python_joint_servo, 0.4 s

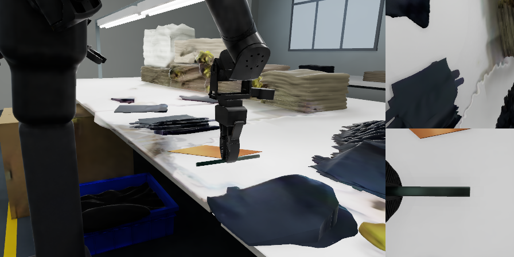R joints 59 -122 -31 -99 -152 39 -38, 384 -355 32, 1 0 -100, -14 -99 0, 11. L joints 50 29 86 -149 49 61 -53, 264 433 256, 75 -32 -58, -40 -92 -2, 94. Camera -81 -972 300, 48 84 -24, 87 -49 1
right.servo_j([1.029, -2.121, -0.538, -1.736, -2.660, 0.686, -0.655])
right.gripper.move(0.011)
left.servo_j([0.871, 0.509, 1.501, -2.595, 0.862, 1.068, -0.917])
left.gripper.move(0.094)

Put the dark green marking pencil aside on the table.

right.servo_j([1.059, -2.136, -0.537, -1.726, -2.645, 0.663, -0.634])
right.gripper.move(0.000)
